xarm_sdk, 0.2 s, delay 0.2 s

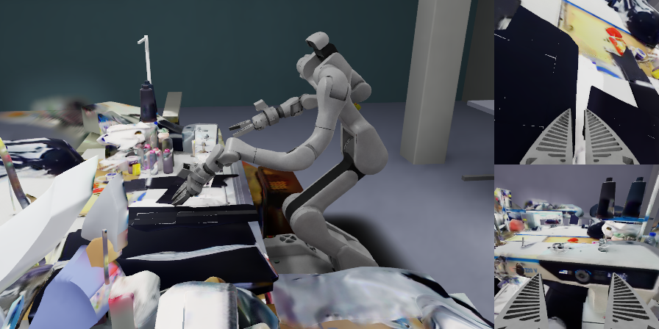R 345 -257 237, 93 0 -36, 0 -100 0, 119. L 650 67 32, 59 -37 -72, -10 -92 39, 21. Base. Camera 653 1863 847, -17 -92 -34, -98 18 0
right.set_servo_cartesian([345.0, -256.9, 236.6, -179.8, -69.1, 0.0])
right.set_gripper_position(840)
left.set_servo_cartesian([650.1, 67.3, 32.1, 151.6, -35.0, 11.0])
left.set_gripper_position(149)
base.move(0.0, 0.0, 0.0)

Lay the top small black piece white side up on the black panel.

right.set_servo_cartesian([345.2, -256.9, 236.4, -179.8, -69.0, 0.0])
left.set_servo_cartesian([653.3, 67.5, 35.8, 151.3, -35.5, 11.4])
left.set_gripper_position(209)
